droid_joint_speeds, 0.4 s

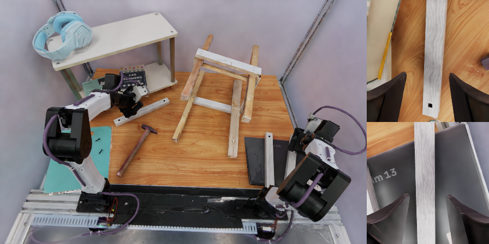R joints -40 74 40 -19 -8 -16, 241 -492 71, 55 -29 -79, -39 -92 7, 53. L joints -2 99 65 -21 21 52, 421 257 84, 53 -38 -76, -79 -55 -28, 54. Camera -173 15 846, 57 -1 -82, 3 -100 3

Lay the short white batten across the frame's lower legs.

[0.01, 0.23, 0.06, 0.03, 0.00, 0.01, 0.42, 0.00, 0.00, 0.00, 0.00, 0.00, 0.00, 0.42]
